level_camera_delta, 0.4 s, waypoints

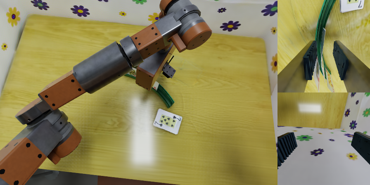R 429 235 102, -2 96 29, -2 -29 96, 88. L 52 550 222, -4 100 -6, -51 -7 -86, 24. Camera 664, 1 96 29, 100 -1 0

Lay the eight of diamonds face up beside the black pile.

R500500500500500500500 L498505503506518496499
